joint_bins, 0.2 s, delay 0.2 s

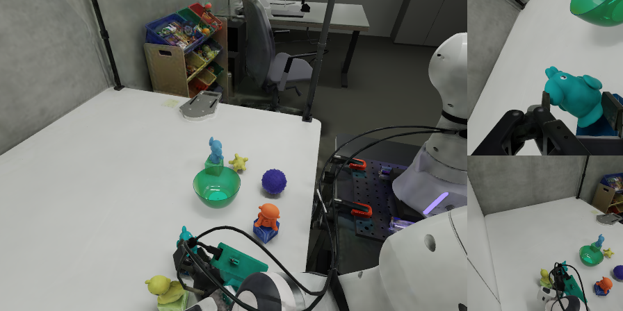R joints 86 72 -39 -100 -42 131 18, 536 285 100, 69 -65 -31, -58 -26 -77, 57. Camera 347 554 663, 22 -73 -65, -96 -29 0

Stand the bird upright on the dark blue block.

128 128 128 128 128 128 127 52
